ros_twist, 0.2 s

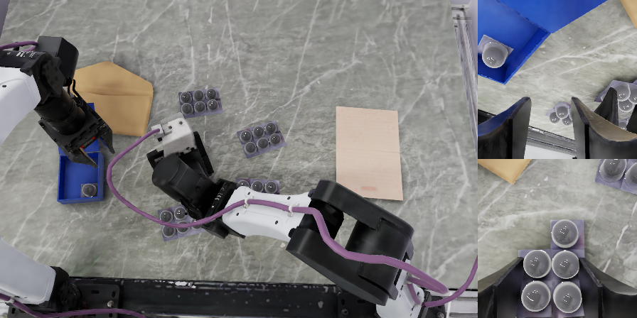R 290 116 31, 75 41 -51, 48 -88 0, 50. L 275 261 87, -4 -5 -100, 71 -71 1, 37. Camera 15 -10 833, 33 0 -94, 3 -100 1

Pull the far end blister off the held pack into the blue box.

right_twist: {linear: {x: 0.000, y: 0.000, z: 0.000}, angular: {x: 0.00, y: 0.00, z: 0.00}}
right_gripper: {position: 0.045}
left_twist: {linear: {x: 0.077, y: -0.115, z: 0.021}, angular: {x: 0.03, y: -0.02, z: -0.30}}
left_gripper: {position: 0.037}
